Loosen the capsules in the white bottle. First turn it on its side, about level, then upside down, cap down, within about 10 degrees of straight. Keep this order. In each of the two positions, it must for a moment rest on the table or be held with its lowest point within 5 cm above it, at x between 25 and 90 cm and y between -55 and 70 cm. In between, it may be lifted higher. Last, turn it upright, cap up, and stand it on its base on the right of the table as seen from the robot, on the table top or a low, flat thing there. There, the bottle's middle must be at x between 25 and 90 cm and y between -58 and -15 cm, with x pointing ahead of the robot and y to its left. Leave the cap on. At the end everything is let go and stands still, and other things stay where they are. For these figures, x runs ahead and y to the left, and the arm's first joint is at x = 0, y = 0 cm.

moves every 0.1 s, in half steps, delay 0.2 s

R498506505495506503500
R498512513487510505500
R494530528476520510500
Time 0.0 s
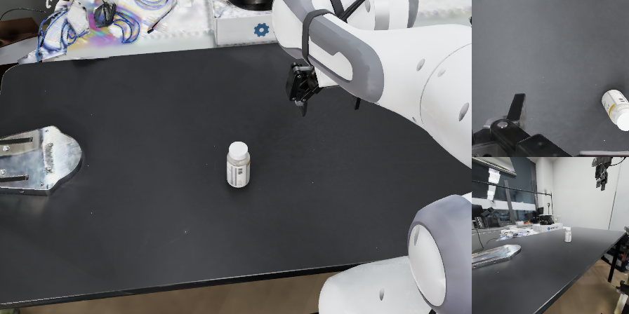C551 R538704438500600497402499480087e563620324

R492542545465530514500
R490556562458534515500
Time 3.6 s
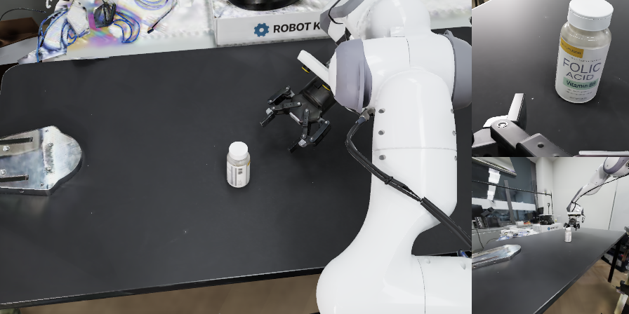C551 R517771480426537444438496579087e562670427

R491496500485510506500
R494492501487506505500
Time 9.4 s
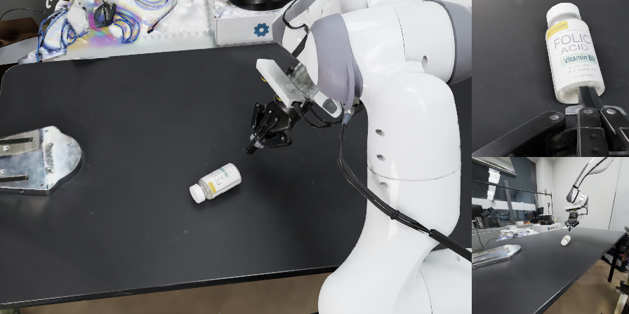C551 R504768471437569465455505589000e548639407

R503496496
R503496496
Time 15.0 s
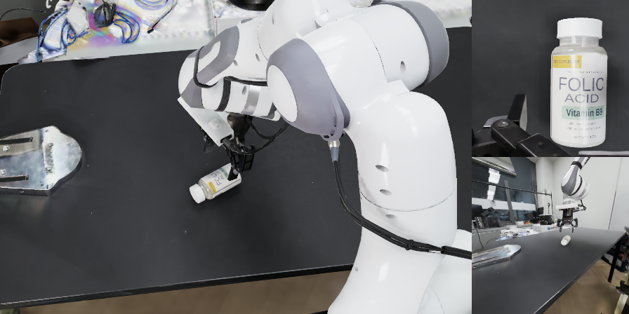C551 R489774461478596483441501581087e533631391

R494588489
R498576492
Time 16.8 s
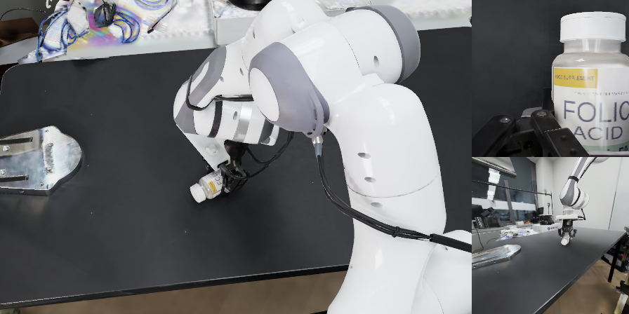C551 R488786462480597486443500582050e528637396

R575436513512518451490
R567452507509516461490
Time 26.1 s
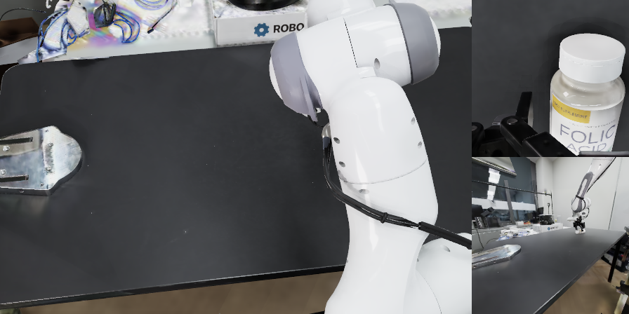C551 R568785495526596495510502600079e536646409

R516520509503502494500
R512514510504502495500
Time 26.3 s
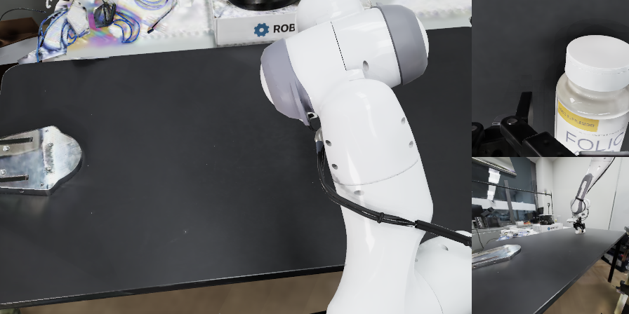C551 R569787494529596494510503599079e533647410

R510508511505502497500
R507504510505502497500
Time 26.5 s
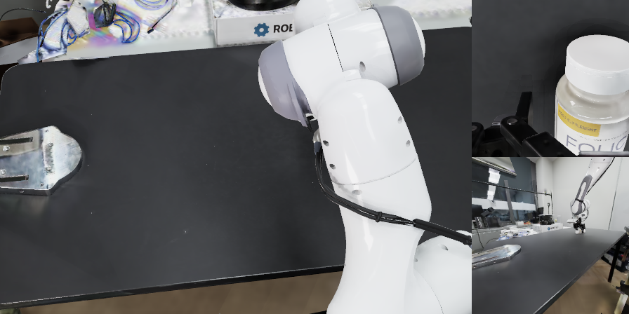C551 R570788494530595494510503599079e533648411

R506504508505502497500
R506504508
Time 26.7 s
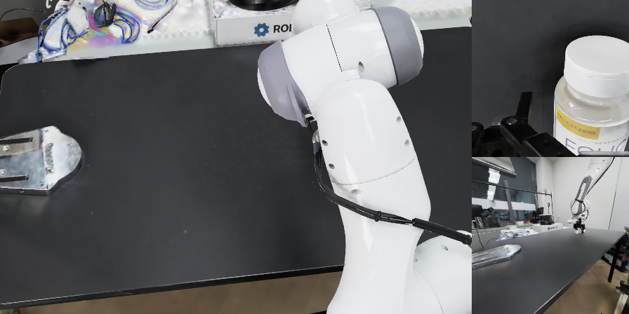C551 R570788495530595495510503599079e533648411

R506504508
R507504505
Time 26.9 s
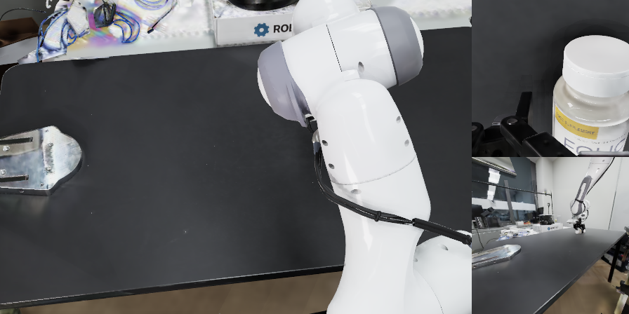C551 R570788495530595495511502599079e533649411

R504502503
hold
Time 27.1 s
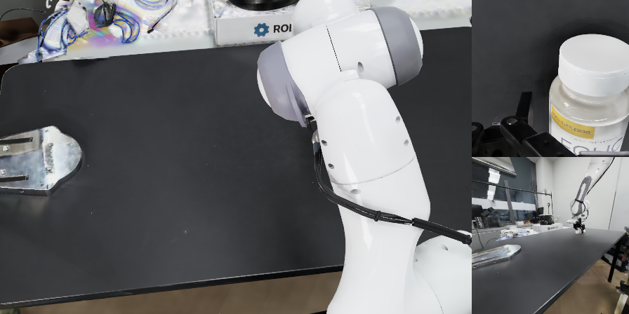C551 R571788496531595496511501599079e533649411

hold
hold
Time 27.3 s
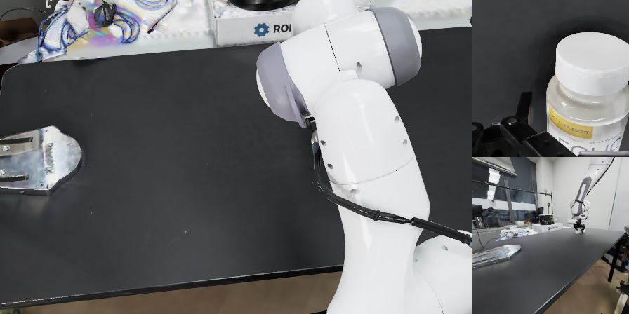C551 R571788496531595496511500599079e533649411

hold
hold
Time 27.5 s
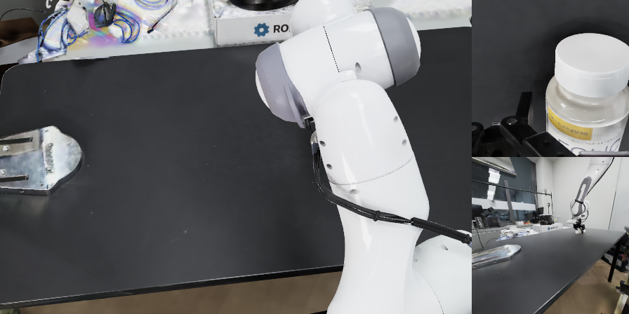C551 R571788496531595496511500599079e532649411

hold
R501498497501500502460
R501496497501500502460
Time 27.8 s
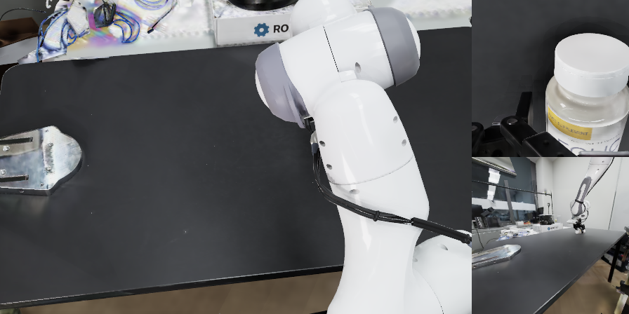C551 R571788496531595496511500599079e532649411

R501496497501500502460
R500498496498500501460
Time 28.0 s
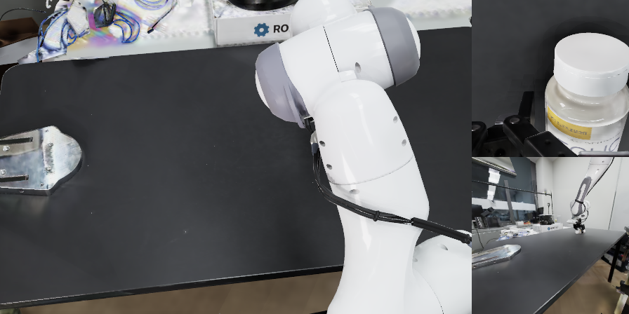C551 R571788496531595497511500599066e532649411

R498498496498500501460
R497498495498500501460
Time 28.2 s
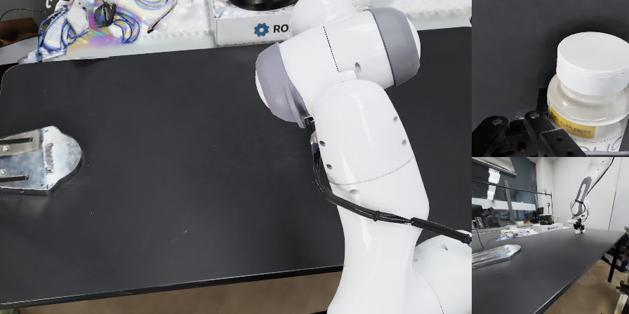C551 R571788496531595497511500599050e532649411

R497478495500500509460
R497456495501500515460
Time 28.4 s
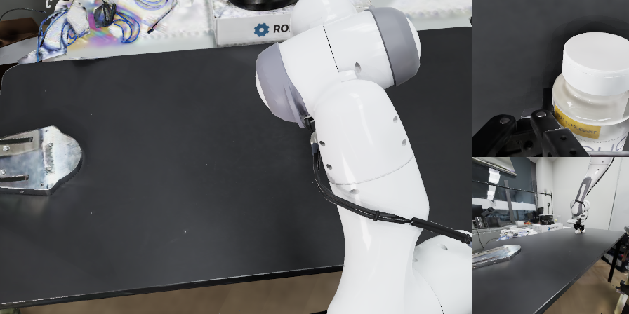C551 R571788496531595497511500599050e532649411

R498440496505502531490
R497428495506502546490
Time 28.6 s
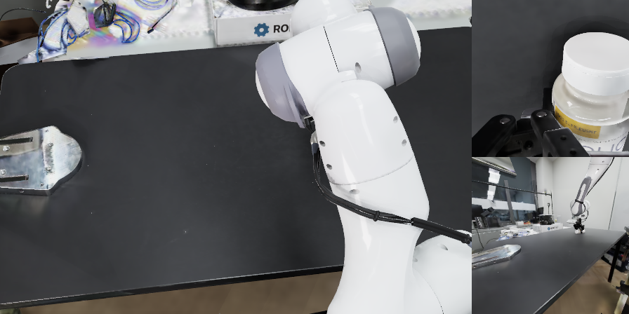C551 R571787497531595497512499599050e533648411

R497430495508502559490
R500432496509500563490
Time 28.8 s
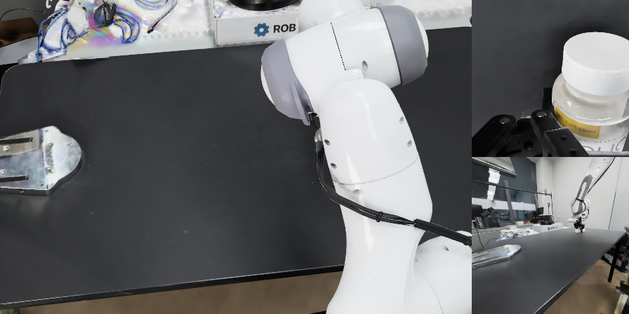C551 R572783497521598499514498599050e539644409

R500442496511500564490
R498452496510500562490
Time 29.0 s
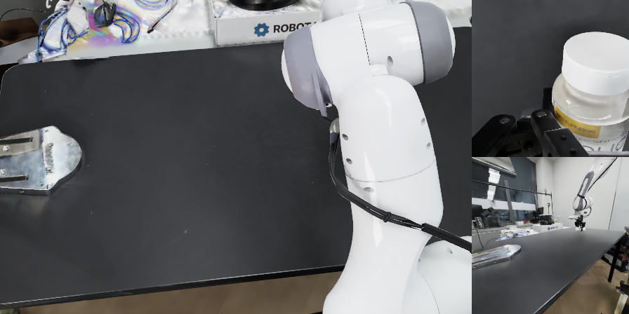C551 R573780498511599501515498599050e545641408

R496462497510500562490
R496468500510498562490
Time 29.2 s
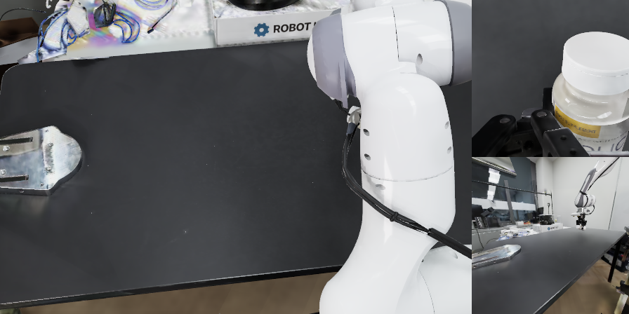C551 R575776498496600503516497599050e553638407

R496470505510498562490
R496470514513500563490
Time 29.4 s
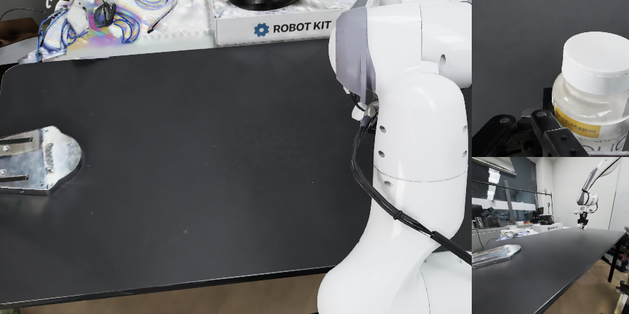C551 R576775497482598505518498598050e559637406

R496470518515500562490
R496474522517500561490
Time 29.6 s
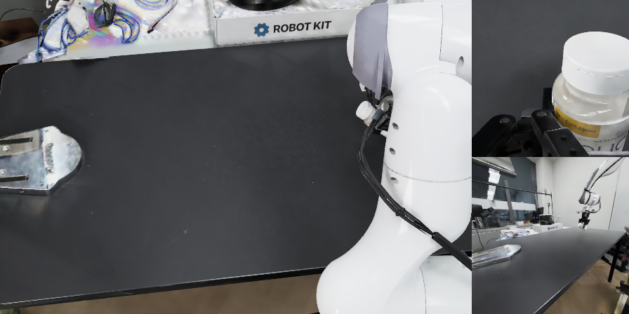C551 R577773496469595507519499598050e564637405

R496480527517502561490
R497486529517502561490
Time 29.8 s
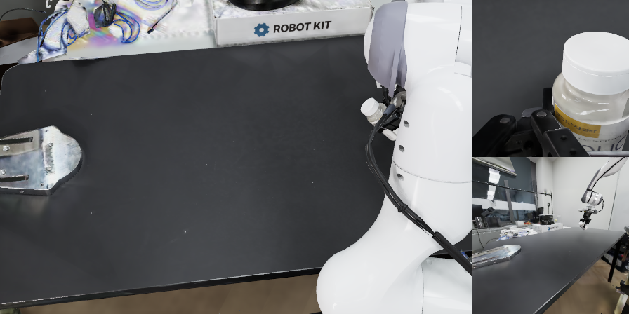C551 R578771496456589510520499598050e569637405

R498492530517502561490
R499496532517502561490
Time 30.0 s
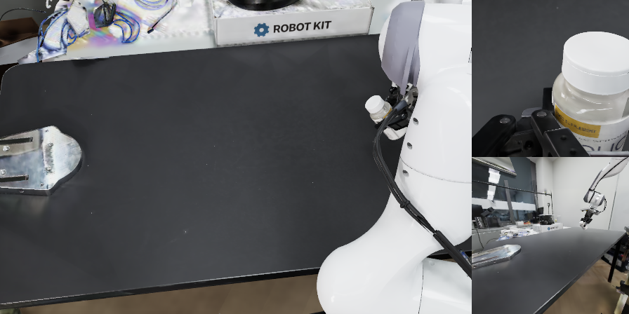C551 R578769496444582512521499598050e574639405

R500502534517504561490
R500506534519504562490
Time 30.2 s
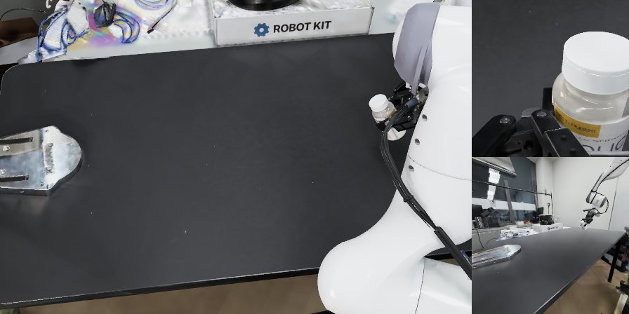C551 R579769496433573514521500598050e579642407

R501512536518506560490
R501514536518506560490
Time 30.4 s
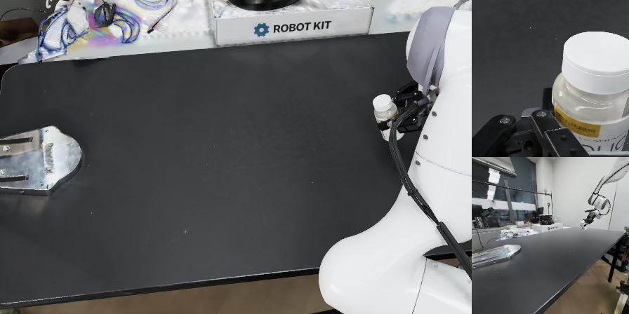C551 R579769496424563516522501598050e585646408

R501518536517506554490
R501520536517506545490
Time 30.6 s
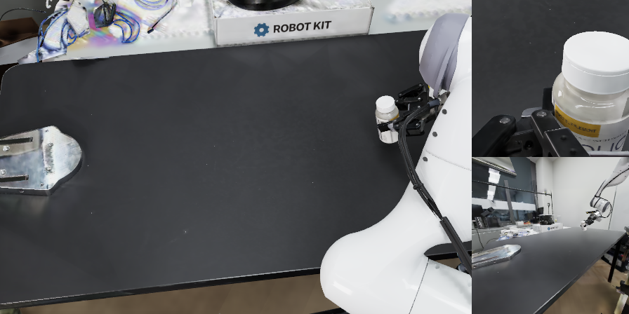C551 R579770496416552519523502597050e590652410

R503514535515504533490
R500510534512504523490
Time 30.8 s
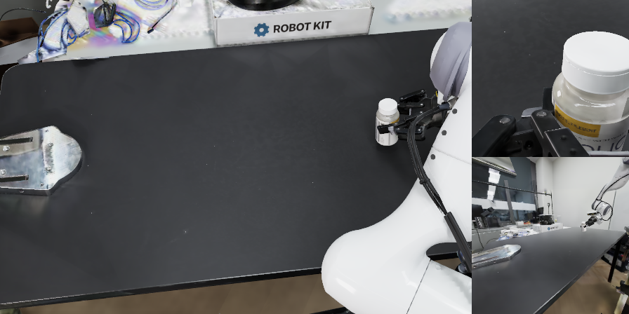C551 R579772496411542520524503597050e595657412

R499506532511504517490
R500502530511504512490
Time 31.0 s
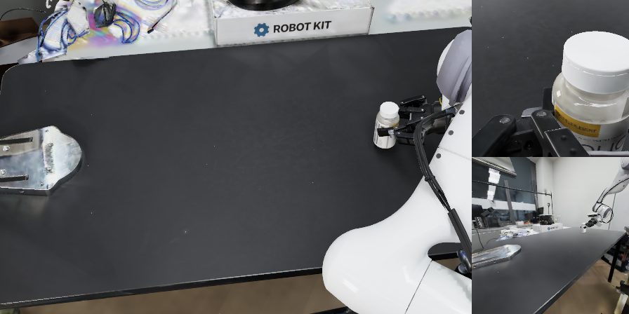C551 R579775497409536521524503597050e597662413

R501504527510504511490
R501506524510504511490
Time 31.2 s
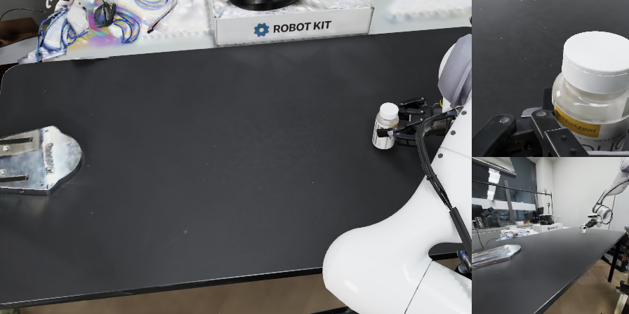C551 R579775497409536521524503597050e598663413

R502504521509504509490
R502502521509504509490
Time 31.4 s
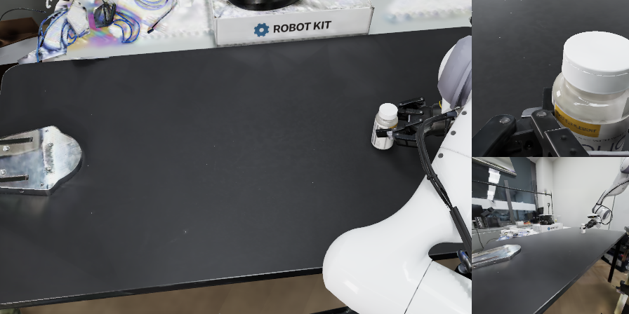C551 R578776498409535521523503597050e598665414

R502502521508506507490
R502502521508506507490
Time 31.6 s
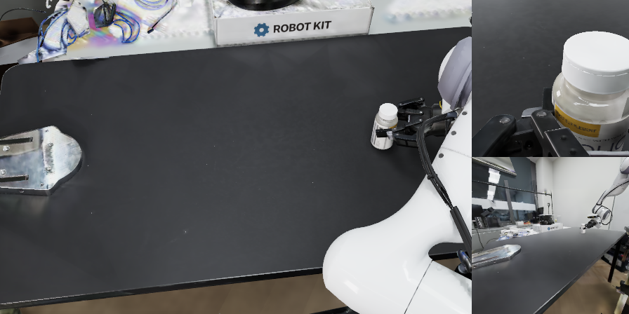C551 R578776498408534521523503597050e598665414

R503502519508506507490
R503502519508506507490
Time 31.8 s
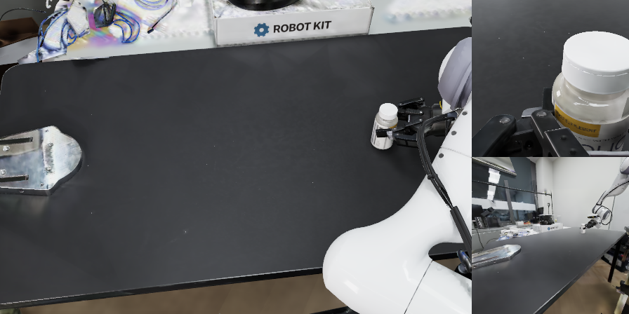C551 R578776498408534521523503597050e598665414

R502502517507504505490
R501502511505502504490
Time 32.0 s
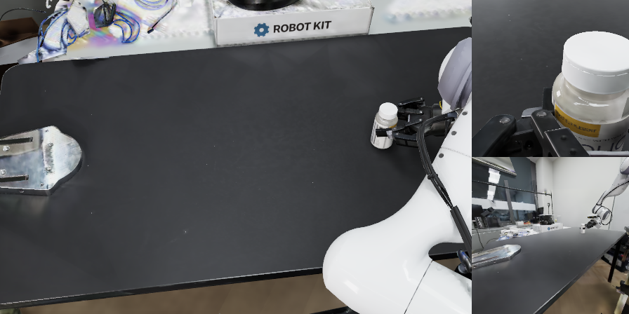C551 R579776499408532523525501597050e599666414

R501502506
R501502502
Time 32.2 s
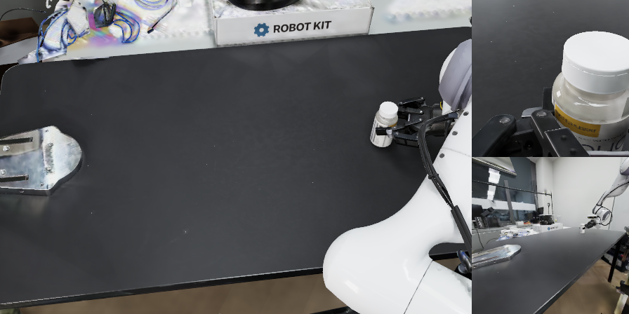C551 R579776500408531524525500597050e599667414

hold
hold
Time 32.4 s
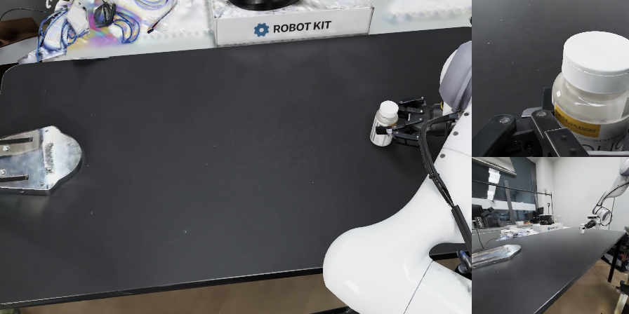C551 R579776500408530524525500597050e599667414

hold
hold
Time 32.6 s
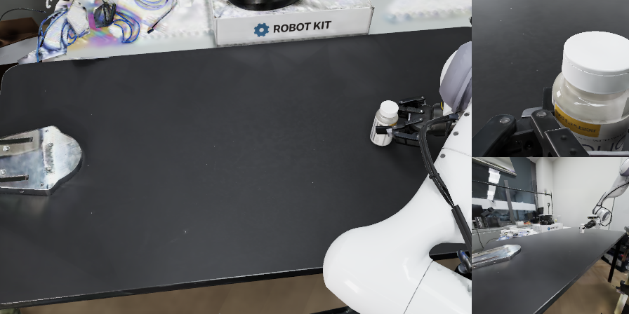C551 R579776501408530524525500597050e600668414

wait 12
R499500498499500498538
R501498497499500498538
R501498497499500498538
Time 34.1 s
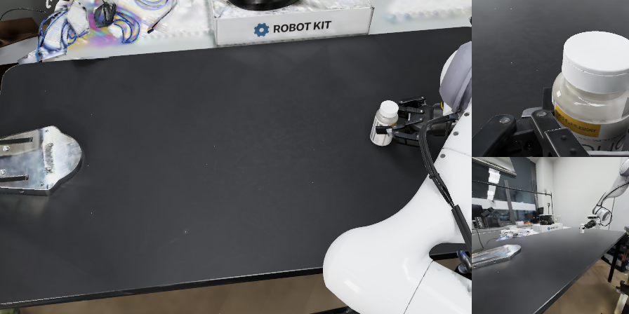C551 R579776501408530524525500597053e600668414

R501494497500500500531
R519488492500500500522
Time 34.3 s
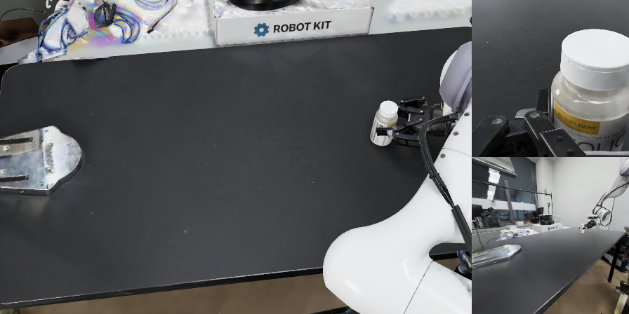C551 R579777500408531524526500597066e600668414

R536482490500500500513
R559466483
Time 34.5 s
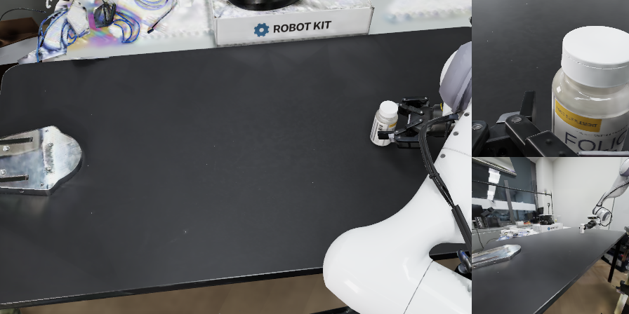C551 R579777500408531524526500597084e600668414

R571450481
R562446481
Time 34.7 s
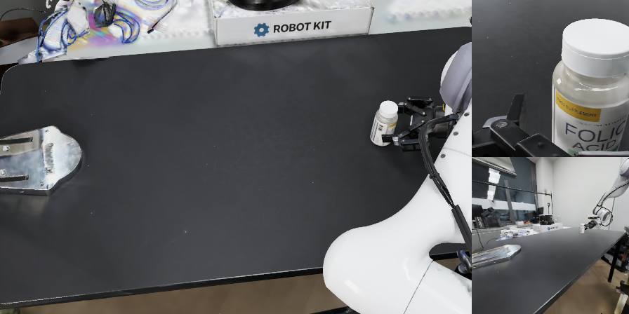C551 R584777499409532526527500596087e601668413

R558430481
R555418480499494503500
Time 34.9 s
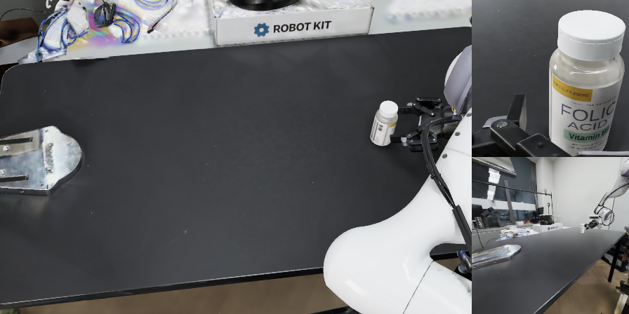C551 R588775499409532526528499596087e602668412

R545410483497494504500
R541408483496494502500
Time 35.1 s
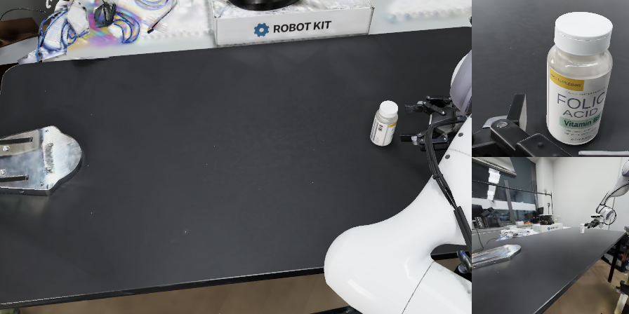C551 R593771497409531527527498596087e603666411

R524426485495496503500
R511446487495496503500
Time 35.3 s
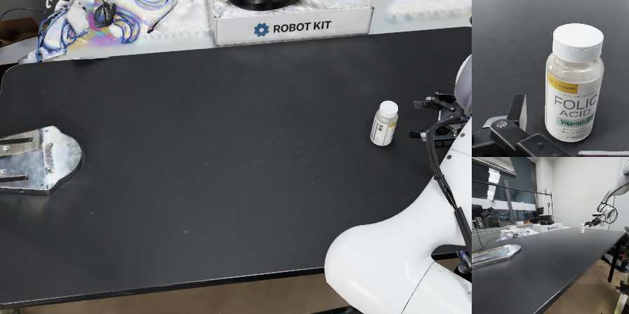C551 R596767497409531527527497596087e604665409

R501464488495496503500
R496472488495496503500
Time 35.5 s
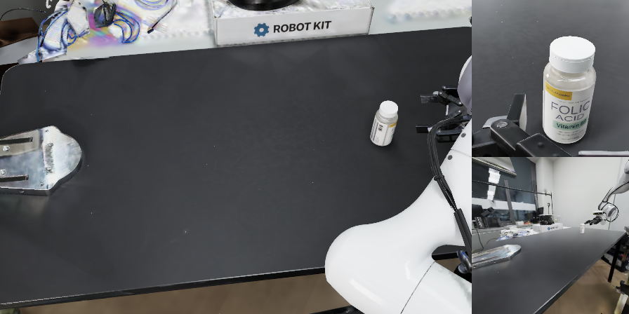C551 R597764497409531527527497596087e604664409

R495474487495496503500
R495474487495496503500
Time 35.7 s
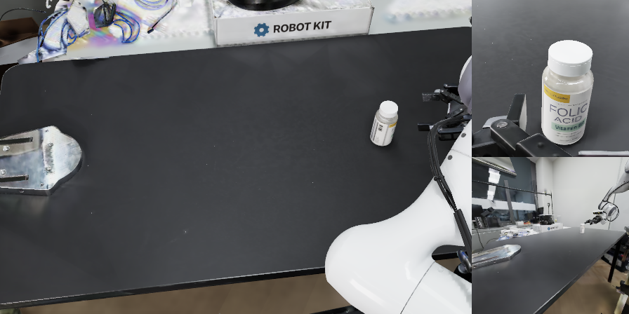C551 R597764497409531527527497596087e604663409

R499476489495496503500
R501480493
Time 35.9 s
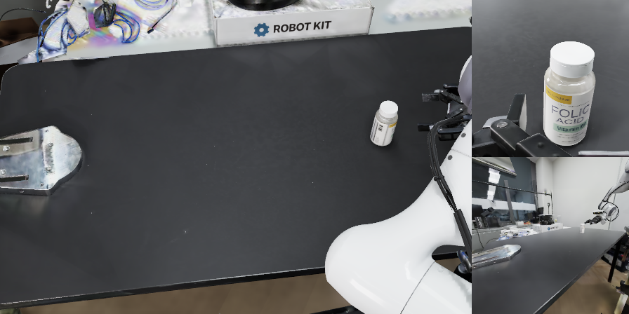C551 R597763496408531525526498597087e604663409

R503488496
R502496499
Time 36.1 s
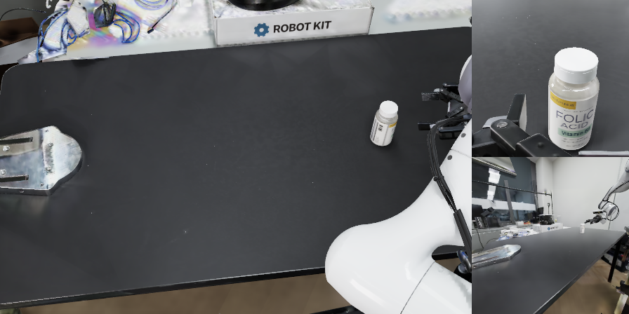C551 R597761496408531524525500597087e604662408

hold
hold
